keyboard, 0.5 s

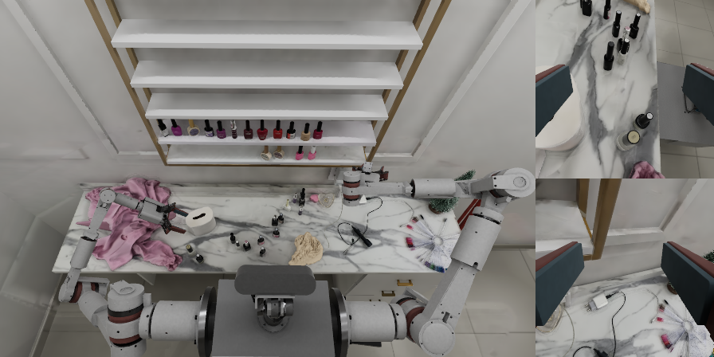R 398 893 640, 49 49 72, 87 -30 -39, 59. L -329 1123 518, 78 63 -7, 8 -21 -97, 78. Camera 1359, 1 83 55, 100 -1 0

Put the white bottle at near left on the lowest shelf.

L> a22 f60 s22 i7 e3 l6
